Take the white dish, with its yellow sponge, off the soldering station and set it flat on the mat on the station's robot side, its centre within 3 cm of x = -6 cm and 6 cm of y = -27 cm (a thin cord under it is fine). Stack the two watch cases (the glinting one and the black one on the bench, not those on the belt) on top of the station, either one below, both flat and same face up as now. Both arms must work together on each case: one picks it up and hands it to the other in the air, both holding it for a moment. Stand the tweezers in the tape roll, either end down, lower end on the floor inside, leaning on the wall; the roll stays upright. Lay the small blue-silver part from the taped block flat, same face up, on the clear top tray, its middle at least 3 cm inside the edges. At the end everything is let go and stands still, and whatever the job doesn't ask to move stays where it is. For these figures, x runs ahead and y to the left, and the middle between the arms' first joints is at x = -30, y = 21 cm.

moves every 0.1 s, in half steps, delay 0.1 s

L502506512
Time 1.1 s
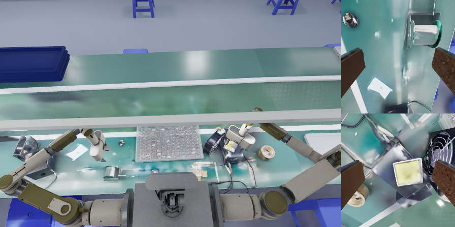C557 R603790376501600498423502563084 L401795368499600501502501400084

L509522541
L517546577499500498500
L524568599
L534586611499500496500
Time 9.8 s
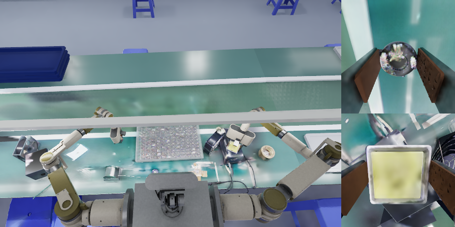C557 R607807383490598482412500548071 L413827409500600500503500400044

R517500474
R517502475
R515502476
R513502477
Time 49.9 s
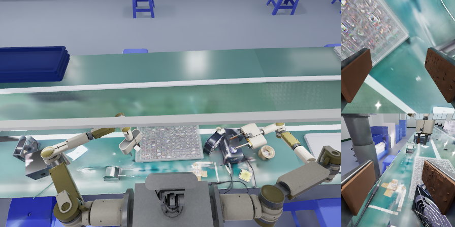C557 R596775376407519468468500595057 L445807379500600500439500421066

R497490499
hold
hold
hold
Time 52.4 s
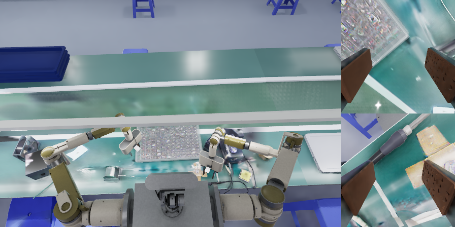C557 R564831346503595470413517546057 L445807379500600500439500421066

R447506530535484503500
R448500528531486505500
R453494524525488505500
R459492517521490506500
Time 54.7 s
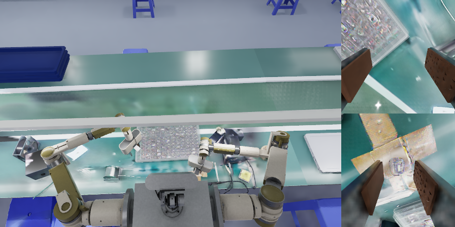C557 R549835354500600500408500538036 L445807379500600500439500421066

R501504497
R499504498
R500506500
R500506500
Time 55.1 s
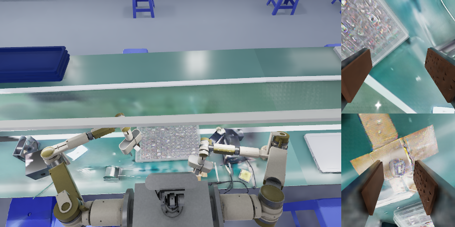C557 R549836353500600500408500538036 L445807379500600500439500421066

R500504500
R500504500
R500506500
R500504500
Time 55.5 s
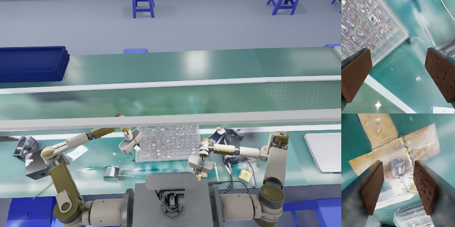C557 R549837353500600500408500538036 L445807379500600500439500421066

R500502500
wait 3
R503506501
R503514501500498500500
R502510499
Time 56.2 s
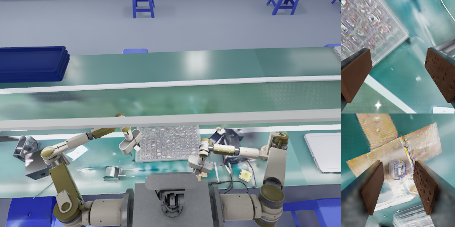C557 R549838354500600500407500538036 L445807379500600500439500421066

R502502499500500500495
R500500500500500500495
R500500500500500500494
R500500500500500500494
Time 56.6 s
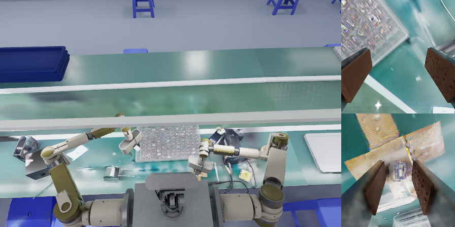C557 R549839354500600500407500538030 L445807379500600500439500421066

R500500500500500500494
R500500500500500500494
R500500500500500500494
R500500500500500500494
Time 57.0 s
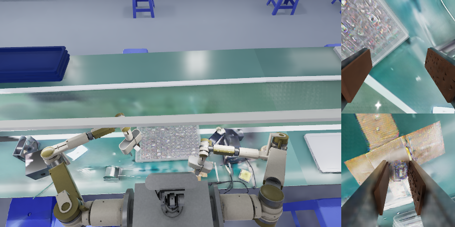C557 R549839354500600500407500538021 L445807379500600500439500421066

R500500500500500500494
R500500500500500500495
R500500500500500500495
R500488500500500500507
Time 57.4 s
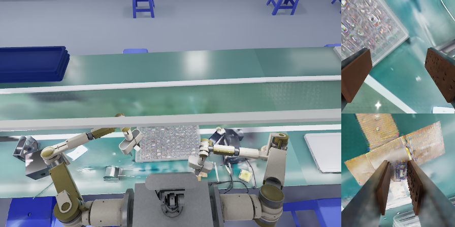C557 R549839354500600500407500538020 L445807379500600500439500421066

R500476500
R501478502
R501478502
R501472502
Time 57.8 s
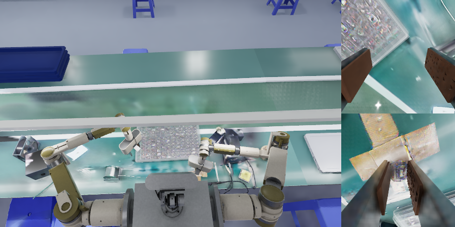C557 R549835354500600500407500537020 L445807379500600500439500421066

R501476502
R499490503
hold
hold
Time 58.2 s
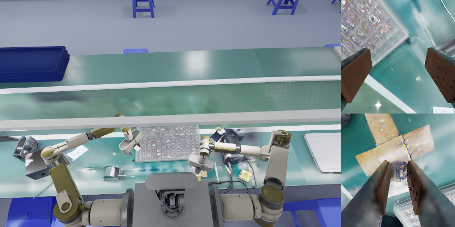C557 R550832354500600500407500537020 L445807379500600500439500421066

hold
R497502509500506500500
R483506537500522500500
R467510572499542498500
R452508598499556498500
R441504610500564500500
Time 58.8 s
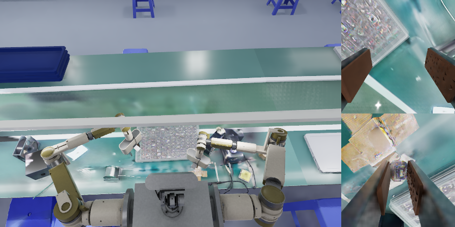C557 R545834364501600500418501558020 L445807379500600500439500421066

R441500610502566499500
R446494600502560499500
R454492578501546502500
R469492548501528502500
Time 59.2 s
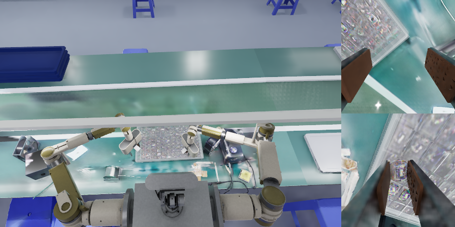C557 R534834386501600500453501588020 L445807379500600500439500421066

R487496517500510500500
R497500503
hold
hold
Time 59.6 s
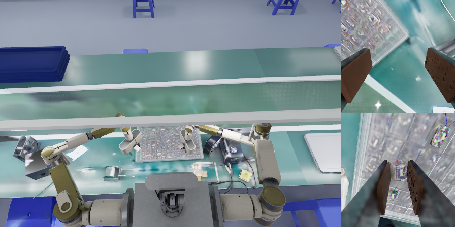C557 R531833390500600500461500592020 L445807379500600500439500421066

hold
R502506499
R501512497
R501512496
R499512496
R501510497
R501508496
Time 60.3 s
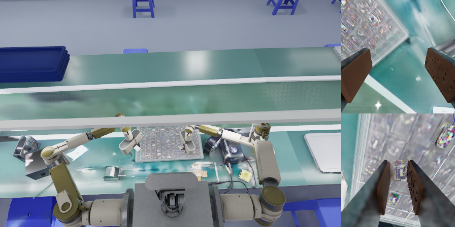C557 R531835390500600500461500592020 L445807379500600500439500421066

R499508498
R500504500500500500516
R500500500500500500516
R500500500500500500506
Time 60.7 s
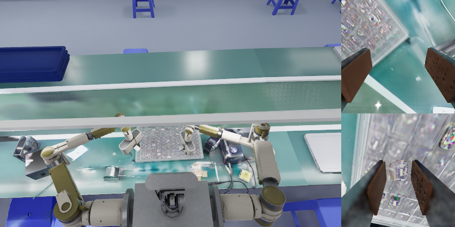C557 R531836389500600500461500592033 L445807379500600500439500421066

hold
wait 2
R500488500
R500476500
R501476502
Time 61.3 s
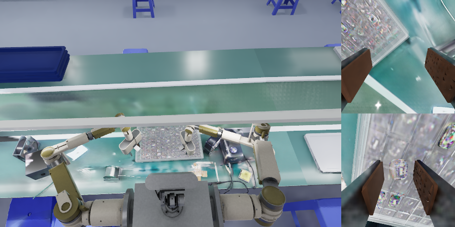C557 R531835389500600500461500592035 L445807379500600500439500421066

R500488500
hold
hold
hold
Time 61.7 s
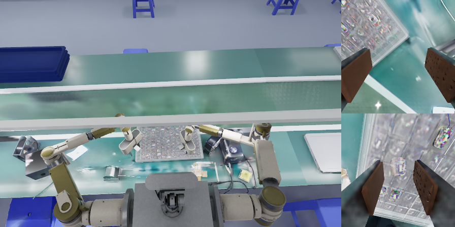C557 R531833389500600500460500592035 L445807379500600500439500421066

R496500495
R486500477500504500500
R472500454499508498500
R461500433497508499500
R451498415497510499500
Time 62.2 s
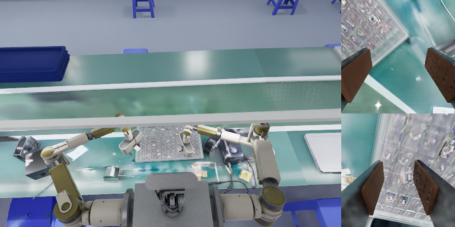C557 R528832383501600499465501594035 L445807379500600500439500421066

R450494405499512496500
R446490393499514498500
R448488393500516500500
R451484388500514500500
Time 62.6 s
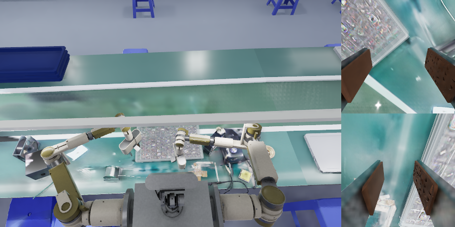C557 R517831362503600499476502597035 L445807379500600500439500421066

R454480393500514500500
R459476402501516502500
R465474406501514504500
R473476418501512504500
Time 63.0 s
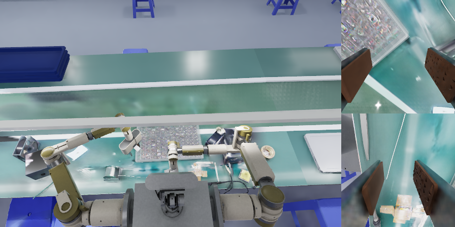C557 R509826341502600499489501599035 L445807379500600500439500421066

R478480433501512504500
R484484452501508502500
R491490471501504502500
R496496489
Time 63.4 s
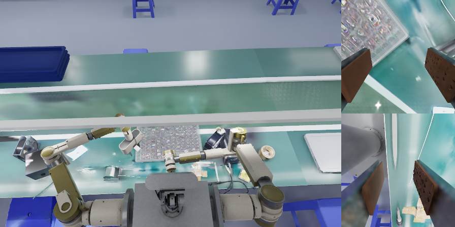C557 R505822329500600500497500600035 L445807379500600500439500421066

hold
hold
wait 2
R498526501
R502572499
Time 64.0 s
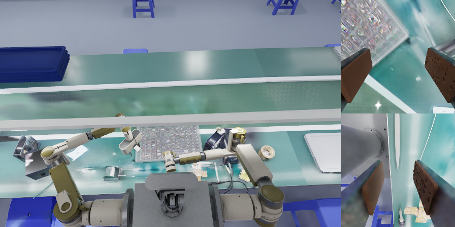C557 R504823328499600500497500600035 L445807379500600500439500421066

R506582494
R508544491
R504510492
hold
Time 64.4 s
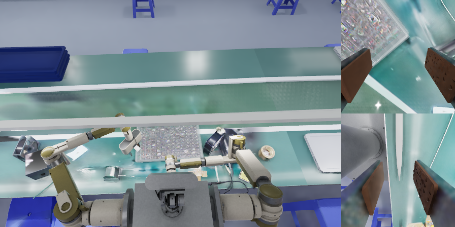C557 R505834327500600500497500600035 L445807379500600500439500421066

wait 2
R500512500500498500495
R501524502500498500495
R502524499
R502524499500502500494
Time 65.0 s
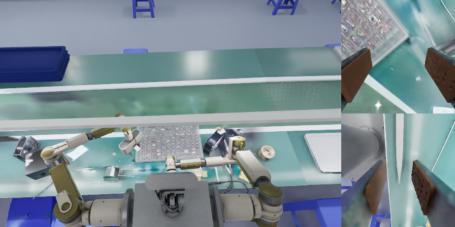C557 R505837327499600500496500600031 L445807379500600500439500421066

R500528500500500500495
R499524498
R501512497500500500494
R502504499500500500495
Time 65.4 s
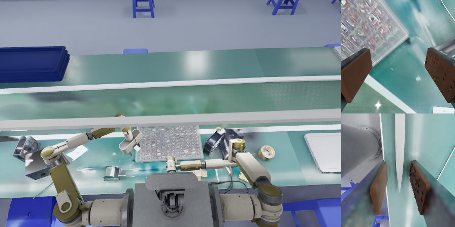C557 R505842327499600500496500600025 L445807379500600500439500421066

R500500500500500500494
R500500500500500500494
R500500500500500500494
R500500500500500500494
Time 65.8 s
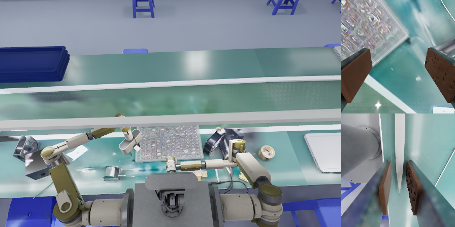C557 R505842327499600500496500600016 L445807379500600500439500421066

R500500500500500500494
R500500500500500500495
R500500500500500500495
R500500500500500500495
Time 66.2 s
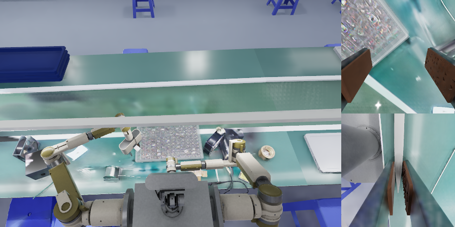C557 R505842327499600500496500600008 L445807379500600500439500421066

R500500500500500500495
R500500500500500500495
R500500500500500500495
R500488500500500500507
R500476500
R499472503
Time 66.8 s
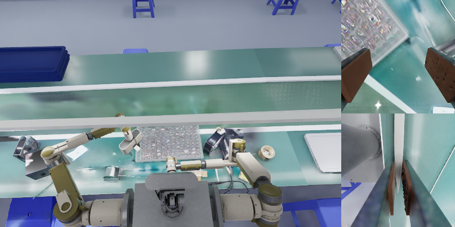C557 R506841327500600500496500600008 L445807379500600500439500421066

R499472503
R498480501
R500480500
R500474500
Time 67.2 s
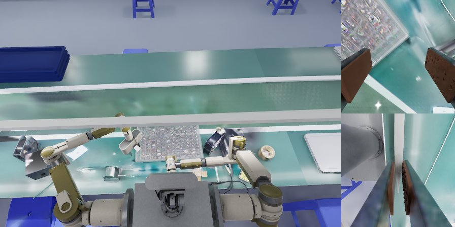C557 R506835327500600500496500600008 L445807379500600500439500421066

R499472503
R499472503
R501472502
R500470500
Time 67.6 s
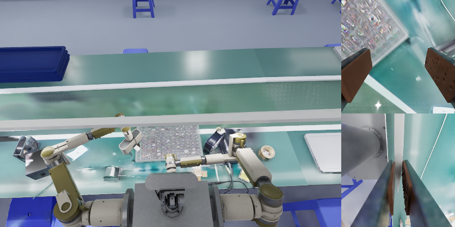C557 R505830327500600500496500600008 L445807379500600500439500421066

R498470501
R499478503
R501478502
R500474500
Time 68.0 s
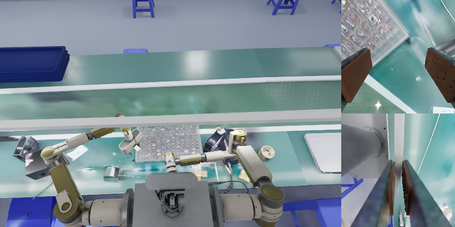C557 R505824327500600500497500600008 L445807379500600500439500421066

R498472501
R499472503
R501480502
R501492502
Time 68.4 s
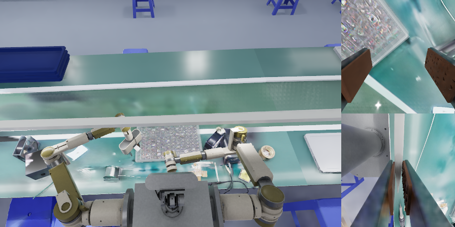C557 R505819327500600500496500600008 L445807379500600500439500421066

hold
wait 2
R516504511503500495500
R568512541506496485500
R636518575510490472500
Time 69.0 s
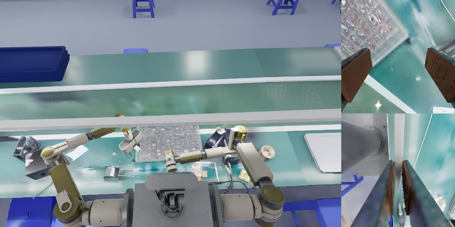C557 R509819329503600501496499600008 L445807379500600500439500421066

R697516595514490458500
R745502599512490446500
R774480585505490439500
R785456560498492435500
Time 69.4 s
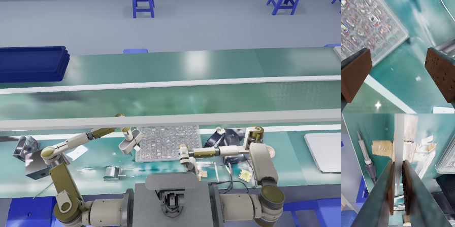C557 R554820348536593511484494599008 L445807379500600500439500421066

R777436531492496435500
R745424504489502440500
R702422487486504450500
R647434479486504463500
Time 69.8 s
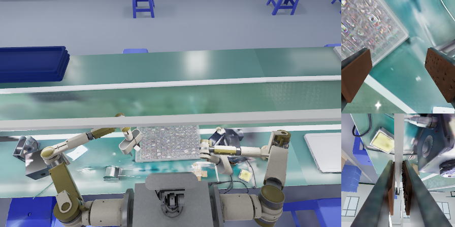C557 R608806354573568508482509598008 L445807379500600500439500421066

R587458482493504477500
R533484491498502492500
R506498498
hold
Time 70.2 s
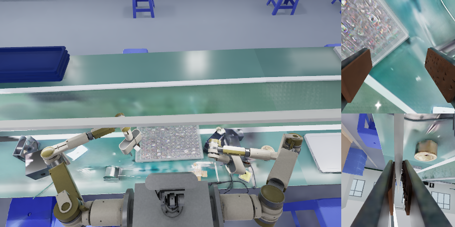C557 R624799351582557503485516598008 L445807379500600500439500421066

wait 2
R506502504500504500500
R520508517499512498500
R542514532501524497500
R563518545503536497500
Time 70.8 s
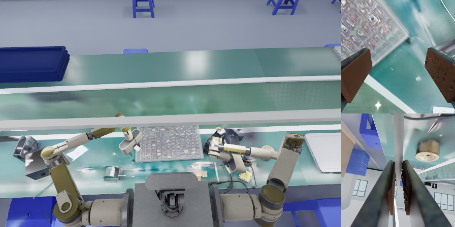C557 R627800353582557498491516598008 L445807379500600500439500421066

R583520553505546496500
R601518557506552500500
R615512557511556503500
R625506554515558501500
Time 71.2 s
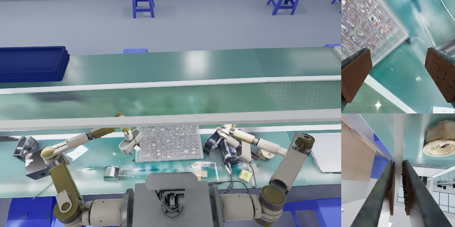C557 R648805366576558469530511595008 L445807379500600500439500421066

R626500545516554503500
R621496534516548505500
R609492523518542503500
R584492512513532502500
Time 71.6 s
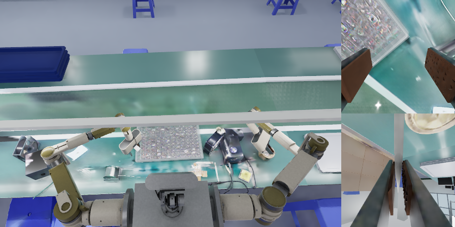C557 R674805374559564452562502579008 L445807379500600500439500421066

R549494507509520501500
R518498503504508501500
hold
hold
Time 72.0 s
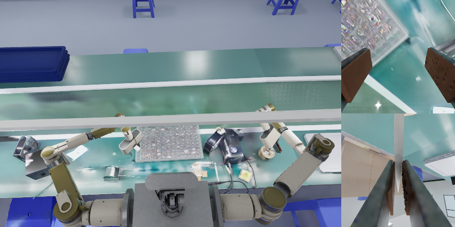C557 R680804375555567449568500573008 L445807379500600500439500421066

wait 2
R503510503
R504522507
R504528507
R504522505
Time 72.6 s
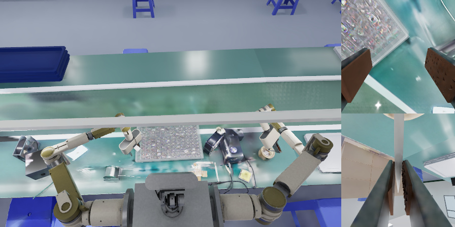C557 R680807376554567450568499573008 L445807379500600500439500421066

R501520504
R502524506
R500528506
R499528504
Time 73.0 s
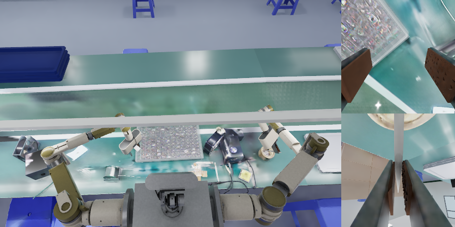C557 R681813377554567450568500573008 L445807379500600500439500421066

R499528504
R502528506
R501518504
R498518501
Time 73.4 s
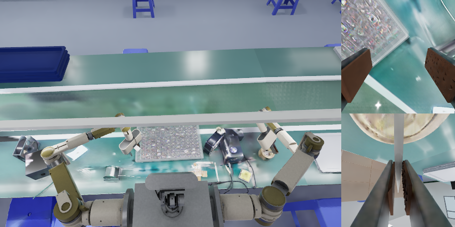C557 R681818378554567450568500573008 L445807379500600500439500421066

R496524501
R495528504
R497522503
R498510501498500501522
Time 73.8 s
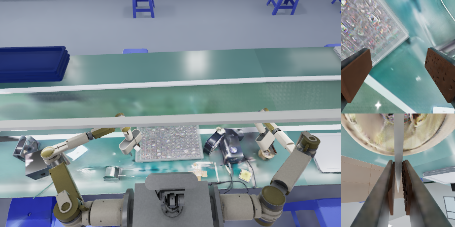C557 R680822379554567450568500573008 L445807379500600500439500421066

R499502498500500500522
R500500500500500500508
hold
hold
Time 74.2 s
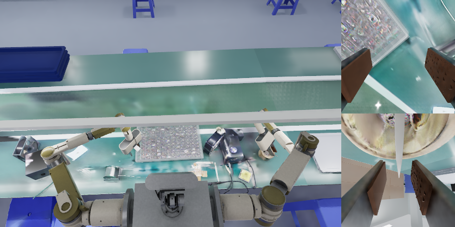C557 R680823379554567450568500573030 L445807379500600500439500421066

hold
R498488501
R495478504
R494474506
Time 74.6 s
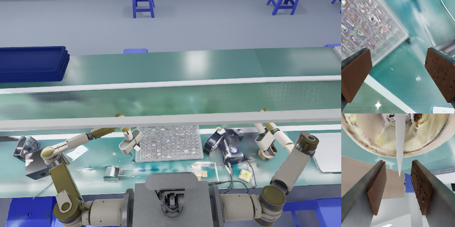C557 R680822379554567449568500573030 L445807379500600500439500421066

R494474506
R494474508
R496472508
R494472506
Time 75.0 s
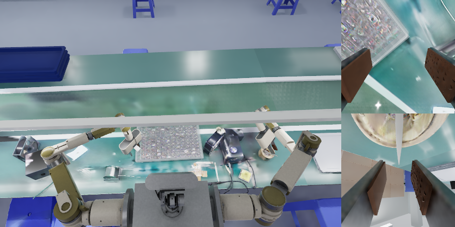C557 R679816380554567449568500573030 L445807379500600500439500421066

R494474506
R494474506
R494472506
R496474508
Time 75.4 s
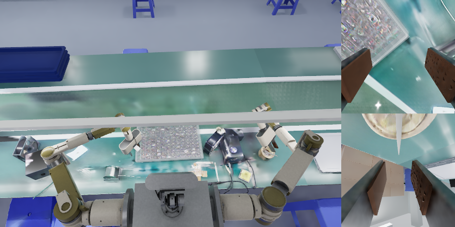C557 R678810381554567449568500573030 L445807379500600500439500421066

R497486505
hold
hold
hold
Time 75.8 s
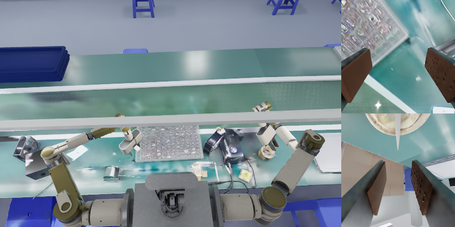C557 R677808382554567449568500573030 L445807379500600500439500421066

hold
hold
hold
hold
